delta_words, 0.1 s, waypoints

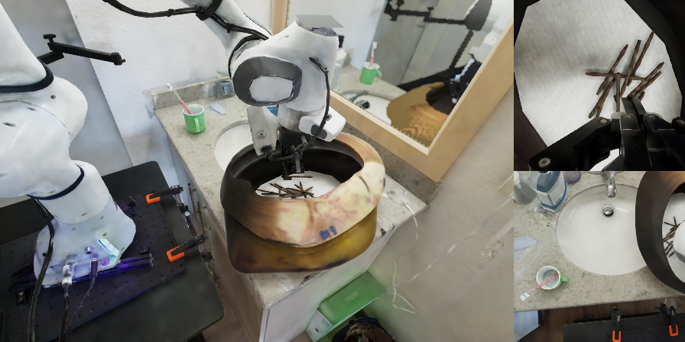R 92 451 461, -2 100 5, -14 -5 99, 4. Camera 565, 2 69 72, 100 -3 0

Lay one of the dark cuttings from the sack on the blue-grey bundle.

R right 9 up 19 away 2 tipnear 3 cw 1 tipright 1 close 4
